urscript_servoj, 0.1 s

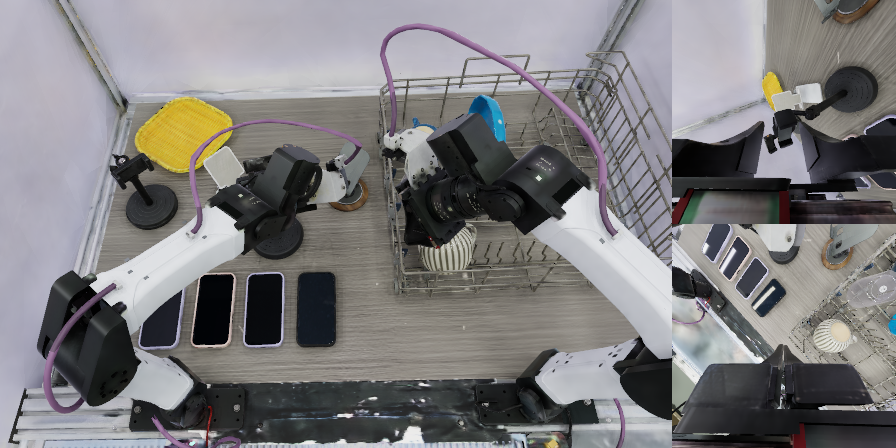R joints 41 77 89 -66 -11 2, 201 -81 276, 29 53 -79, 72 -67 -19, 0. L joints -40 84 66 -27 -33 53, 359 161 209, 80 5 -60, -58 -18 -79, 56. Camera -161 16 945, 50 2 -87, -1 -100 -3
servoj([0.7167, 1.3419, 1.5545, -1.1591, -0.1979, 0.0324]) # right
rq_move(255) # right
servoj([-0.6899, 1.4639, 1.1495, -0.4797, -0.5811, 0.9255]) # left
rq_move(90) # left

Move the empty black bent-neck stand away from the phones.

servoj([-0.6899, 1.4639, 1.1495, -0.4810, -0.5811, 0.9255]) # left
rq_move(89) # left
